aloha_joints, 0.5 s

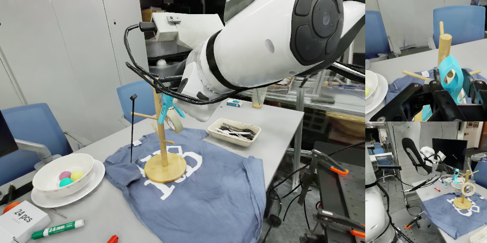R joints -2 4 28 -135 -102 129 -45, 604 119 344, 81 -45 -38, -49 -87 0, 33. Camera 344 491 470, 46 -77 -45, -87 -50 -4
[-0.040, 0.072, 0.483, -2.363, -1.782, 2.246, -0.784, 0.38]

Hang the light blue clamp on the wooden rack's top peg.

[-0.042, 0.069, 0.489, -2.365, -1.782, 2.243, -0.784, 0.00]
